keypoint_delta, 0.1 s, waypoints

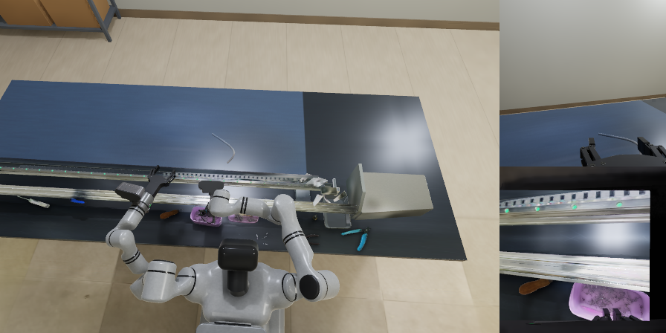R -185 1233 410, -27 95 17, 96 27 6, 8. L -345 1056 540, 28 27 92, 96 -2 -29, 66. Camera 1325, 0 88 47, 100 0 0

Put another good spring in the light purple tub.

R501499501501501500501500499
